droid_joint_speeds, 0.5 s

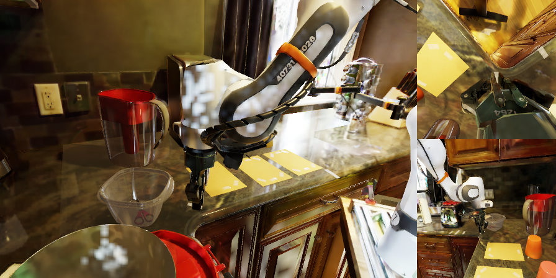R joints 11 9 3 -132 -5 144 10, 515 129 38, 2 -1 -100, -12 99 -1, 13. Camera 326 593 416, 31 -87 -37, -94 -35 4

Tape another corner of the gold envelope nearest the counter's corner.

[-0.09, 0.17, -0.26, 0.26, 0.11, -0.10, 0.94, 1.00]
